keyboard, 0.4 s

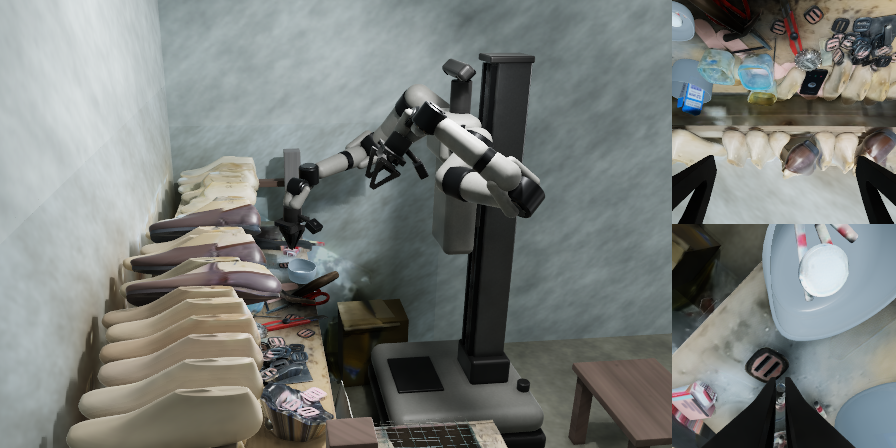R -141 769 1909, -3 100 3, -59 1 -80, 6. L 91 452 1574, -57 82 -2, 7 2 -100, 89. Camera 859, 0 34 94, 100 0 0

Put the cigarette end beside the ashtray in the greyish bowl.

R> d13 f3 s16 e2 l1 x4
